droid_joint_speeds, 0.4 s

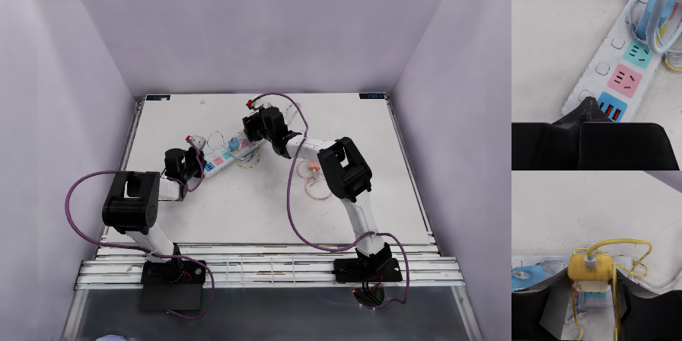R joints 34 131 91 19 -4 -1, 519 63 99, 73 58 -36, 62 -79 0, 42. L joints -3 97 30 41 17 9, 396 239 49, 84 -34 -43, -38 -93 0, 0. Camera -182 25 946, 51 2 -86, -1 -100 -2

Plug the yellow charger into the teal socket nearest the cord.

[0.06, 0.04, -0.01, 0.06, 0.06, 0.02, 1.00, 0.00, 0.00, 0.00, 0.00, 0.00, 0.00, 1.00]
